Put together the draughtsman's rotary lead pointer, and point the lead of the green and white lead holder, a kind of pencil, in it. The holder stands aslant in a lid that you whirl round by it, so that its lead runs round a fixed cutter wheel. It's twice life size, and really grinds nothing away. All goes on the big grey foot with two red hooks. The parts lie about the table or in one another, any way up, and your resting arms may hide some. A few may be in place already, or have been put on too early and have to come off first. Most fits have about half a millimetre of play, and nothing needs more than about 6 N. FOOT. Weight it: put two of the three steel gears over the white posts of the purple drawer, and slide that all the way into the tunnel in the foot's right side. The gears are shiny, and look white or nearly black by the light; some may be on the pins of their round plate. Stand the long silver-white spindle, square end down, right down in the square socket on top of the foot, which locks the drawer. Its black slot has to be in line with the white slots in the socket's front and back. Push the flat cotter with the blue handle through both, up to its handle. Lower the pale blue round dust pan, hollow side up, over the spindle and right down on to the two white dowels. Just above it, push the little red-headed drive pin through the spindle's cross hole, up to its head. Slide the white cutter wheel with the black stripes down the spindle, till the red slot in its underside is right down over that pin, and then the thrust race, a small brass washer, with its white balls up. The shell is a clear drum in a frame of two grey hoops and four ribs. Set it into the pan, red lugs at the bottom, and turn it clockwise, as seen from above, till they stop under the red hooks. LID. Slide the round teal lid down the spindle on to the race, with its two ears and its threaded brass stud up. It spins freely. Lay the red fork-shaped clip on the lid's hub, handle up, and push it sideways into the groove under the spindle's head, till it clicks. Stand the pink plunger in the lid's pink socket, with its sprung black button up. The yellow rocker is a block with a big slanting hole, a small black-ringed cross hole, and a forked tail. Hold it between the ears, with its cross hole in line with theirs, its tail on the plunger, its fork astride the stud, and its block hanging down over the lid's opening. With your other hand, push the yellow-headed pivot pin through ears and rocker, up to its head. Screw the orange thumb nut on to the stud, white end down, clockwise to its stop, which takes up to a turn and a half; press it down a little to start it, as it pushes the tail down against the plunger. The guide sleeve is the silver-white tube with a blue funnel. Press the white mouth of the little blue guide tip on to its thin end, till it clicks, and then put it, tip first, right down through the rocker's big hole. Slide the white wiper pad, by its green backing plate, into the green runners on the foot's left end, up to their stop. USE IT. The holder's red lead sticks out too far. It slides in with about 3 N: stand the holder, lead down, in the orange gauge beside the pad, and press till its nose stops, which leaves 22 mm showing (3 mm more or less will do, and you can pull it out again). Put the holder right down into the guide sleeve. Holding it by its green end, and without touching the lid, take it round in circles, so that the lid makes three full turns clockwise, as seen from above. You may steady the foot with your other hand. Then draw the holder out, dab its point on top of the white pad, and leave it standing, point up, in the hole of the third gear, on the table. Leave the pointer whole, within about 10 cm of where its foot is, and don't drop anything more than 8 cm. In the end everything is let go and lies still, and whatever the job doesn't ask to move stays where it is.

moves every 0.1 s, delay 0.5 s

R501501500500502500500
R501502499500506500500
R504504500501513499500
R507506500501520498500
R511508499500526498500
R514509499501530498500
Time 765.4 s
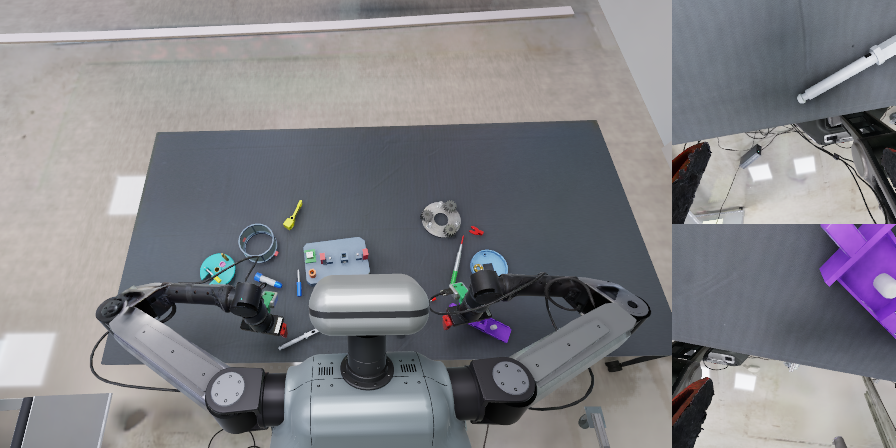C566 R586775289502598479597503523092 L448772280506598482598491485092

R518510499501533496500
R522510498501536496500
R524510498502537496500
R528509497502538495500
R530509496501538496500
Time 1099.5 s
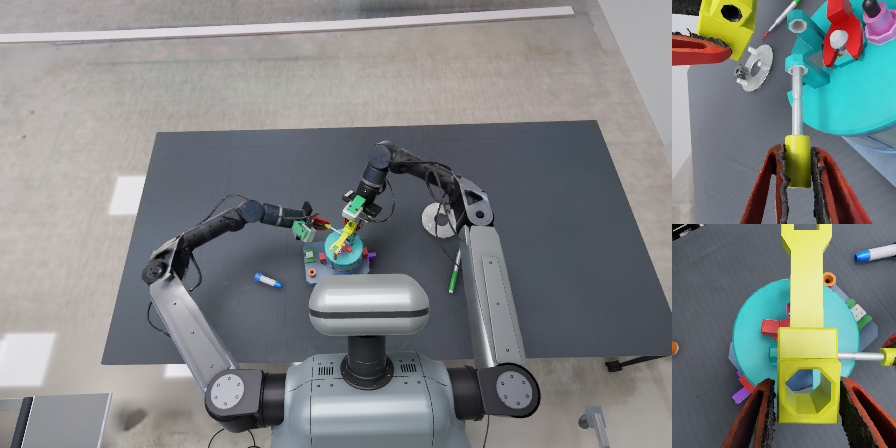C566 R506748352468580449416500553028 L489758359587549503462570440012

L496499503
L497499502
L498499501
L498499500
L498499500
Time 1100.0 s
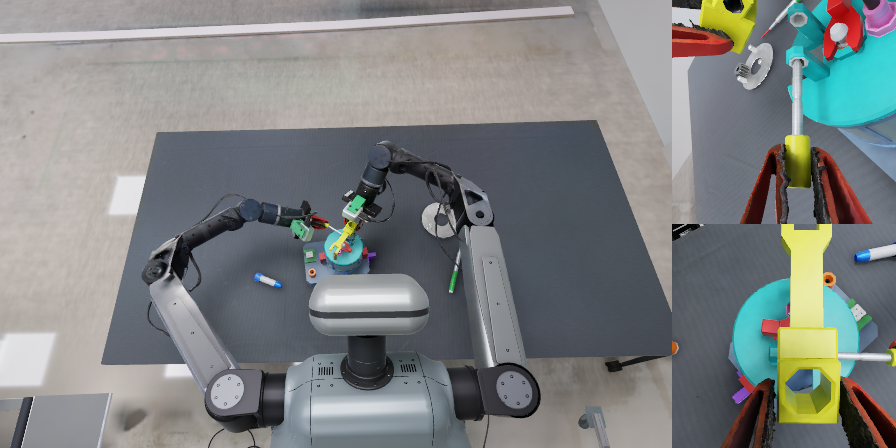C566 R506748352468580449416500553028 L488758360587549503462570440012

L498499501
hold
hold
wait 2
R500503500
R500506500
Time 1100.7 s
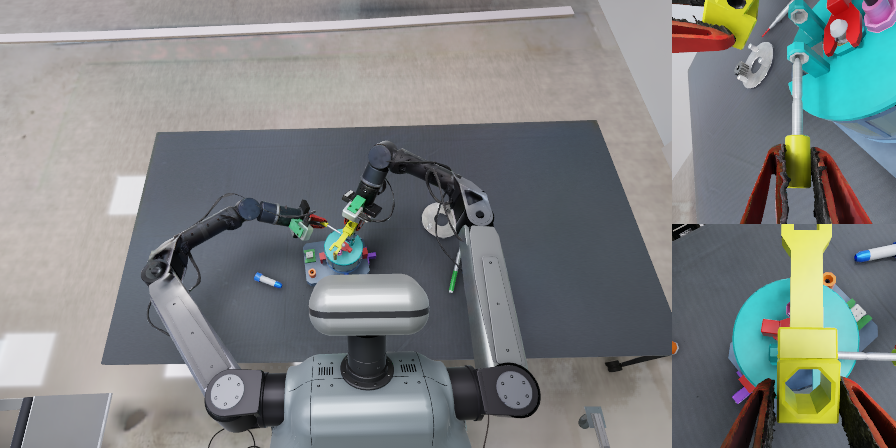C566 R506748352468580449416500553028 L487757360587549503462570440012

R500508501
R499508501499501500490
R499505500
R499504499
R500504500
R500505500
R499505499
R499504499
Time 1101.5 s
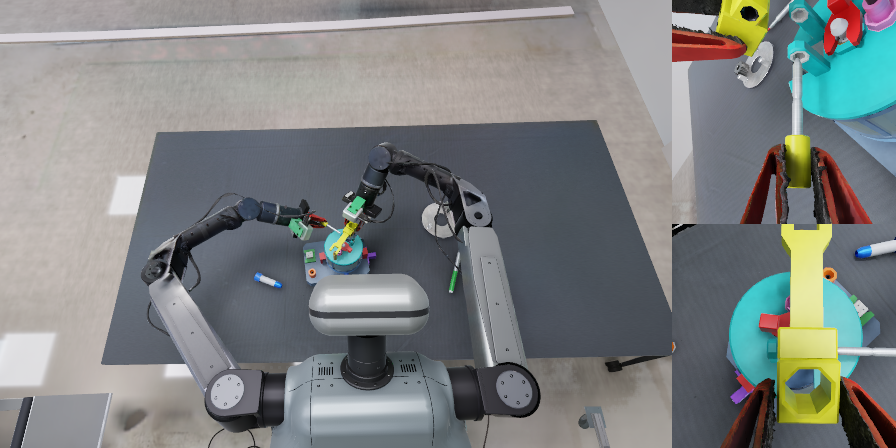C566 R506750353468580449416500554028 L487757360587549503462570440012

R499504499
R499504500
R499504500
R500503500
hold
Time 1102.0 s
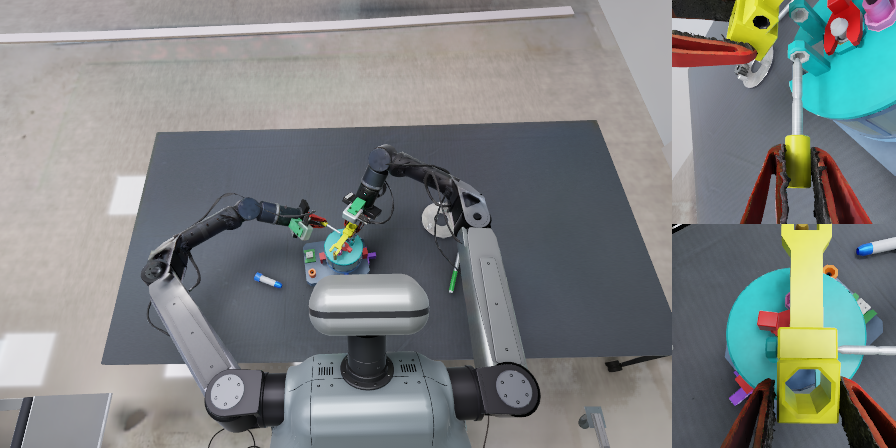C566 R506752353467580449416501554028 L487757360587549503462570440012

R500502500
R500503500
R500503500
R500503500
R499503500
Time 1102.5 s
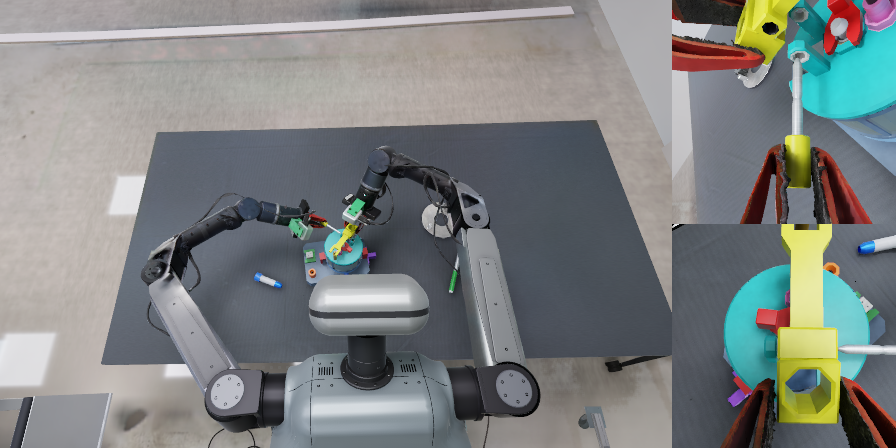C566 R506754353468580449416501554028 L487757360587549503462570440012

R499503500
R499503500
R500503500
hold
hold
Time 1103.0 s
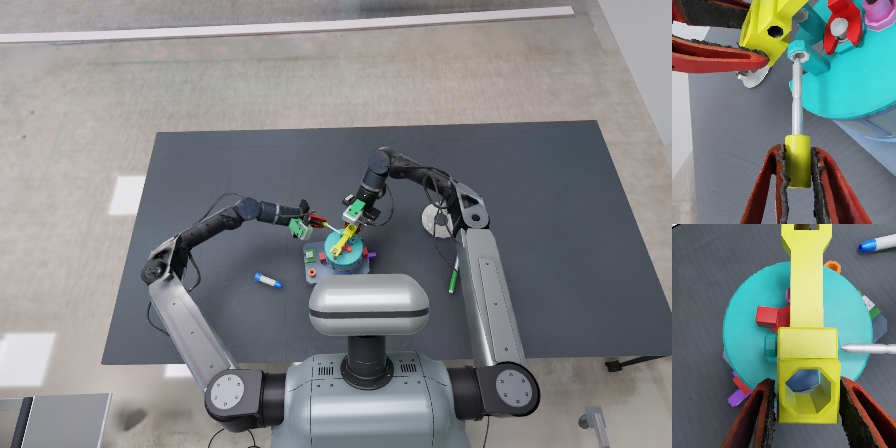C566 R506755353468580449416501554028 L487757360587549503462570440012

hold
hold
R501499500
R501498499501499500490
R501498500
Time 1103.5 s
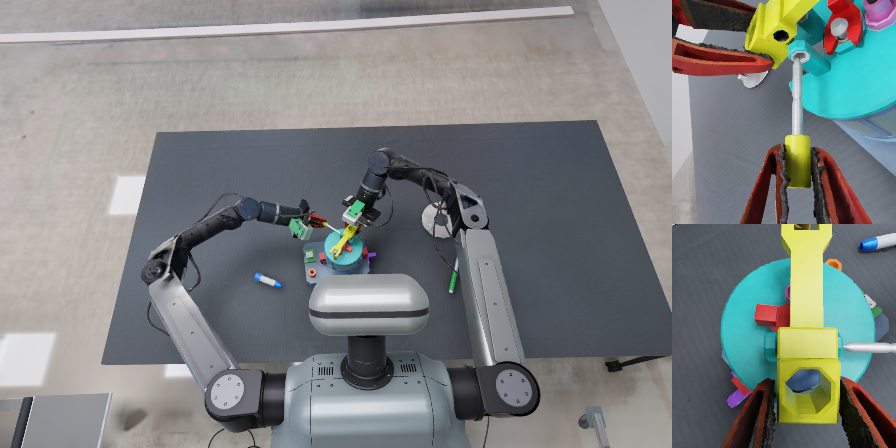C566 R506756352468580449416501554028 L487757360587549503462570440012

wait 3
R501501500
R500502499
hold
R500502499
R500502500
R500503500
R500504500499499500490
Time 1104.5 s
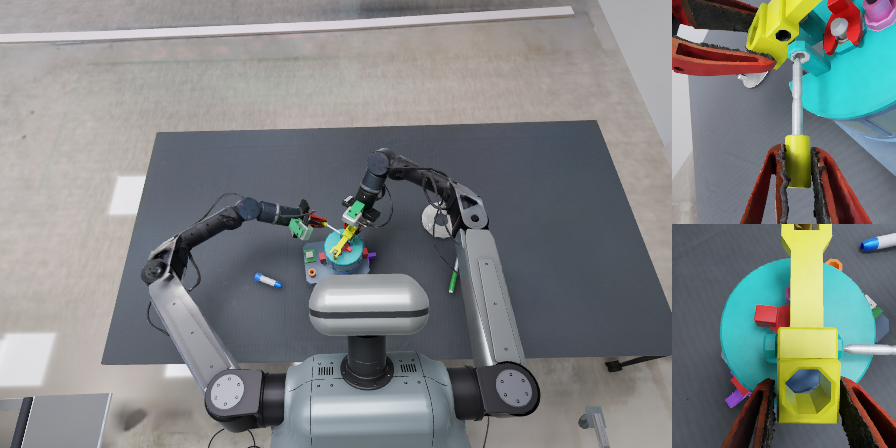C566 R506756352468580449416500554028 L487757360587549503462570440012

R500503500
R500503499
R499503498
R499503499
R499503499
R499503499
